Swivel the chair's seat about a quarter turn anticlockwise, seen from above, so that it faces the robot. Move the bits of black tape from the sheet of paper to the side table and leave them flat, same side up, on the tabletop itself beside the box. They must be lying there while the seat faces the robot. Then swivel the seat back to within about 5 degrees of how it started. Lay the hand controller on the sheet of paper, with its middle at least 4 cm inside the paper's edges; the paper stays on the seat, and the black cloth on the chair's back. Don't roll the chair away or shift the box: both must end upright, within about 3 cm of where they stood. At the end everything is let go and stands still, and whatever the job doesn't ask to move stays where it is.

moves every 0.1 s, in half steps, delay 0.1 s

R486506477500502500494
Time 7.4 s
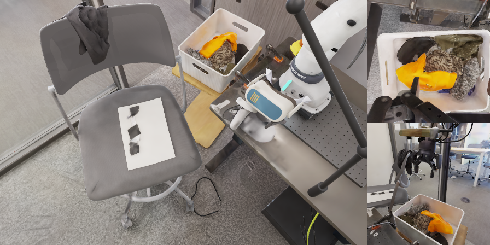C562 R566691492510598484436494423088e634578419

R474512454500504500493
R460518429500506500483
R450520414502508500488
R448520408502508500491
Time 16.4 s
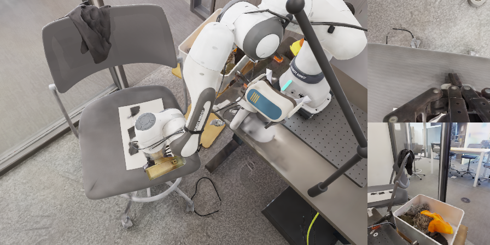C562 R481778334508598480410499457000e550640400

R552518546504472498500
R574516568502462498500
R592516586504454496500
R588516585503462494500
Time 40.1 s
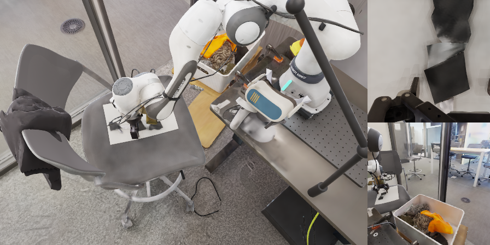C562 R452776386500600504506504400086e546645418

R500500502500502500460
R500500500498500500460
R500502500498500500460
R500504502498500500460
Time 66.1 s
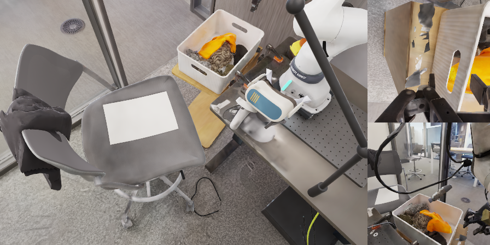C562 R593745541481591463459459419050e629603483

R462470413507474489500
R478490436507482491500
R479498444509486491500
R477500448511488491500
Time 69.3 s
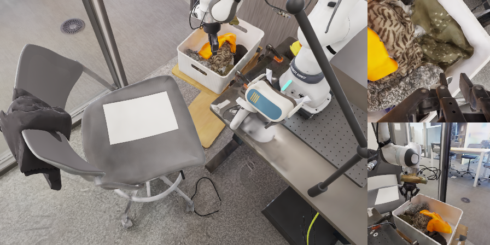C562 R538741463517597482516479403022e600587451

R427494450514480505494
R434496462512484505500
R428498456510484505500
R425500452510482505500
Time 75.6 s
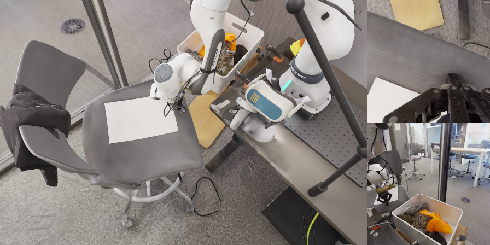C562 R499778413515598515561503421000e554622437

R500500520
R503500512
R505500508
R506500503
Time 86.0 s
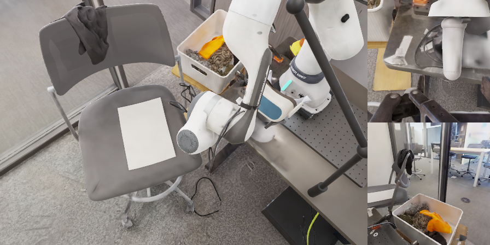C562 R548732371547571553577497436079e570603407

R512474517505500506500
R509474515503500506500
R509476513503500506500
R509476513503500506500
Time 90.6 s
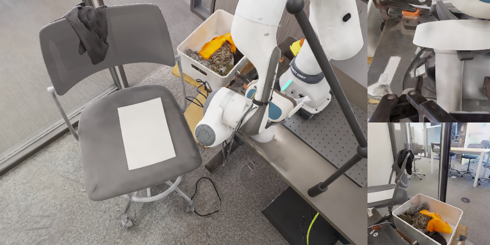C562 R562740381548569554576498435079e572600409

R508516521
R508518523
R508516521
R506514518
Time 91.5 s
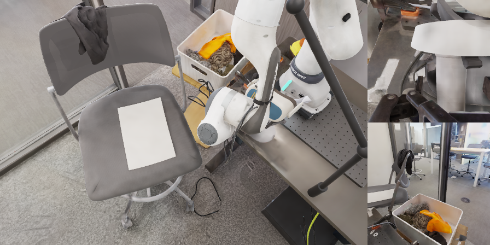C562 R563743383547569554576498435079e571600409

R501504510
R501500508
R500498504
R500496502
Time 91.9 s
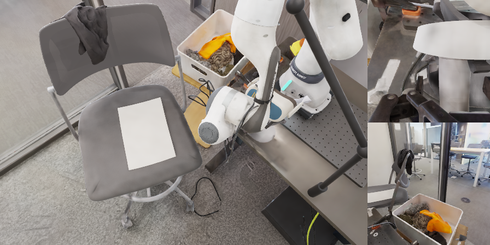C562 R563744385547570554576499436079e571600410

R498494500
R498494500
R498494500
R500494500
R500496500
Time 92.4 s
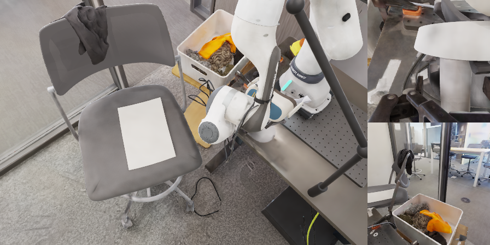C562 R563743385546570554576499436079e572600410

hold
hold
hold
hold
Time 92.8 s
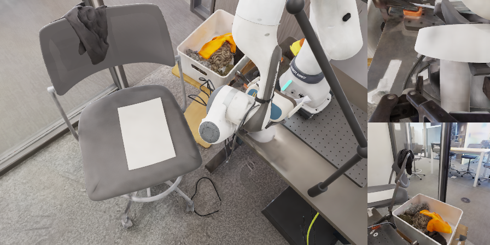C562 R563743385546570554577499436079e572600410

R502500500500502500460
R502500498500502500460
R502500498500502500460
R500500498500500500460
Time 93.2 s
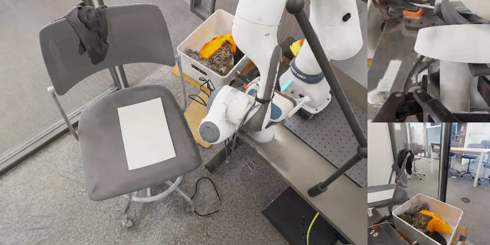C562 R563743385546570554577499436058e572600410

R500500498500500500460
R500500498500500500460
R500500500500500500460
R500500500500500500460
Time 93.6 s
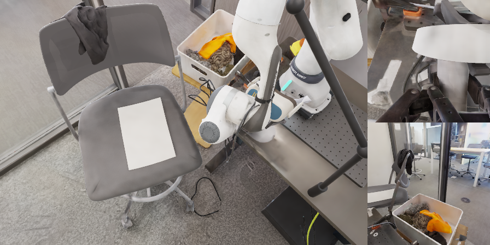C562 R563743385546570554577499436041e572600410

R500500500500500500460
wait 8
R493494491
R486488481
R468476461
R450466440
R455466444
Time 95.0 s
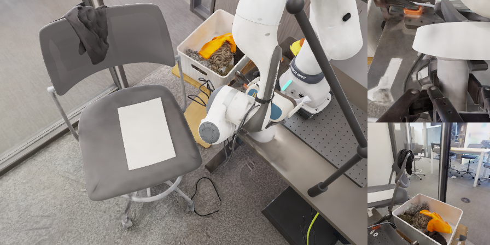C562 R561742382545571554577500436041e572600409

R447468441
R443474445501496494490
R433476442501494492490
R420492457497484492490
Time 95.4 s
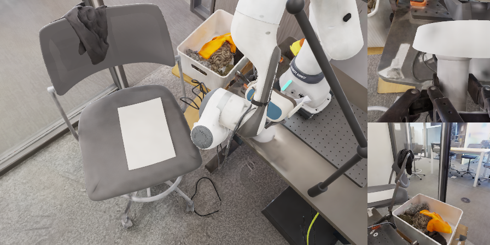C562 R552736375542573553577502436041e572600408

R409506474495476492490
R401518493495470492490
R422520503499476492490
R420524507499476492490
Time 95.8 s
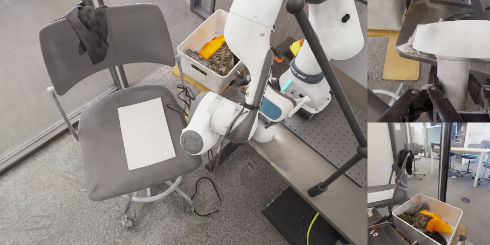C562 R539736371536576554584499445041e569604406

R414524508497472494490
R404524507497468494490
R422522505497474494490
R420524503498474496490
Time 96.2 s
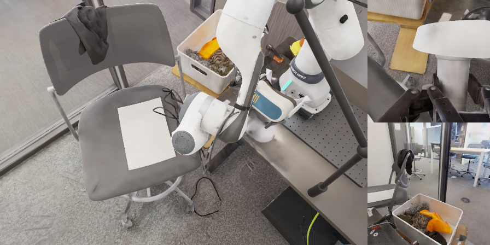C562 R528737373529578556590498456041e566607406

R414528504496472496490
R400530505496468498490
R418530503496476496490
R416532503496474496490
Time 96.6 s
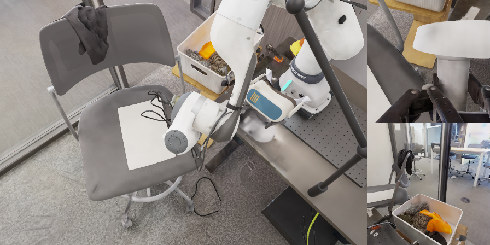C562 R516739374522580556594497467041e564609407

R410534502494472497490
R398536503494468499490
R418532503496474498490
R416534505496474498490
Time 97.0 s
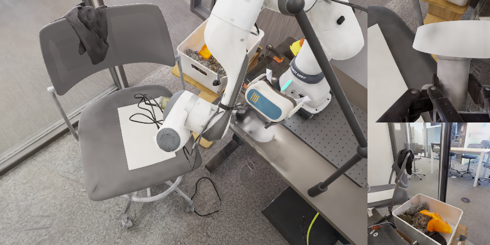C562 R504741375514582555598497480041e561612407

R412536506494472497490
R400536507494468499490
R418534507496476496490
R414536508496476496490
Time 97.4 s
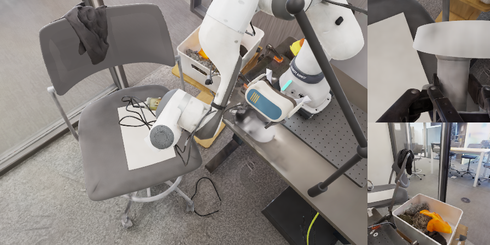C562 R493742375506584554600498492041e559615407

R408538508494472497490
R396540507492468499490
R417538509494476499490
R417540509496474498490
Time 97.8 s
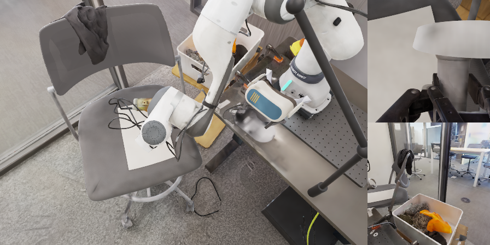C562 R481744376499586550600499505041e557619408

R411542510496472498490
R400544507494468499490
R418540507496474496490
R429562510496478496490
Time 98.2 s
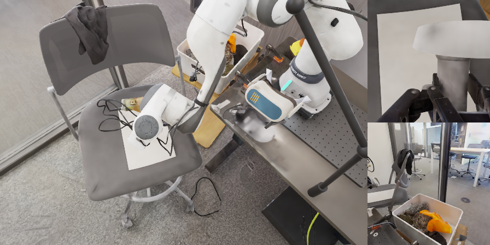C562 R470746377492588546599500517041e554623409

R437582512498482498490
R441596511498482498490
R455606510500486498490
R469604509502490498490
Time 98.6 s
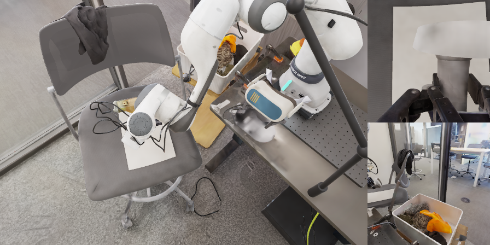C562 R463754378489590543597501524041e551630410

R478594506504494498490
R482582504504494498490
R484564503504494500490
R484556501506494499490
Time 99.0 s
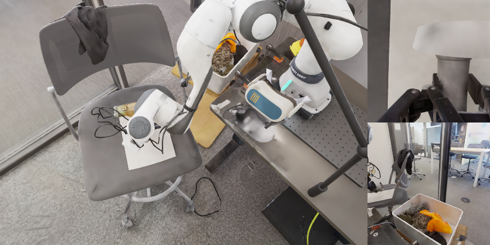C562 R462764378490590542597500524041e549637410

R486548503506494499490
R486546503506494499490
R488546503506494499490
R488546505506494499490
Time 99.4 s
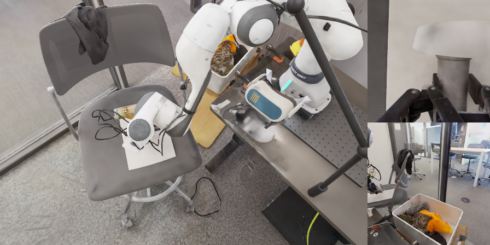C562 R461767378490590542597500524041e548640409

R490548505506494499490
R491544507506494499490
R491538507506494501490
R491534507506494501490
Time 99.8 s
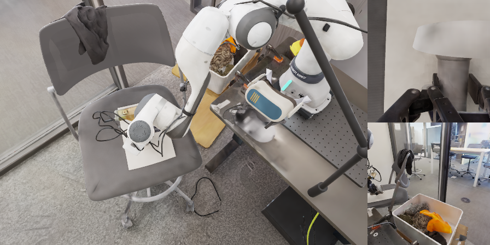C562 R461770378490590542597500525041e548642409

R490528505506494501490
R492526505506496499490
R492526505506496499490
R493526507506496499490
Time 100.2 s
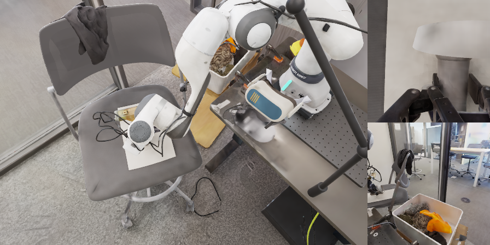C562 R461770378489590542597500525041e548643408

R494526505506496499490
R496518502
R496510500
hold
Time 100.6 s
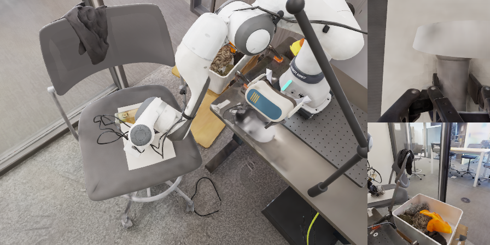C562 R460773379488589544596499527041e547645407

hold
R502498504
R504500504
R504500504
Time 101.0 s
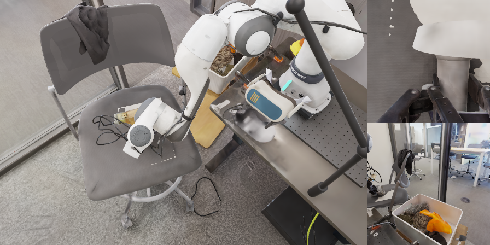C562 R459773378488589544596500527041e547646406

R504500504
R504500504
R504500504
R504500504
R504500504
R504500504
R504500502
hold
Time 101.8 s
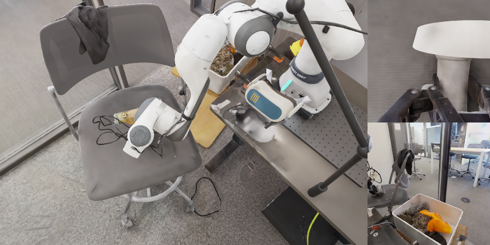C562 R460773379488589544596499527041e547646406

hold
hold
hold
R502500500498500500514
R502500500498500500508
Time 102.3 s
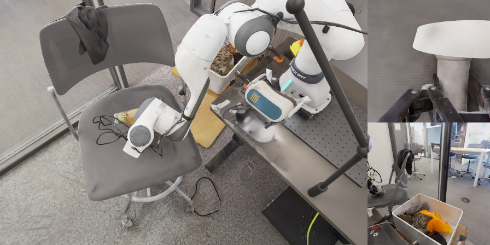C562 R460773379488589544596499527041e547646406

R502500500498500500508
hold
R500496496
R499496494
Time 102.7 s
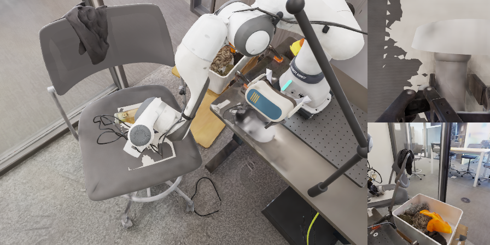C562 R460774380489589544596499526049e547646407

R499496494
R499496494
R500496496
hold
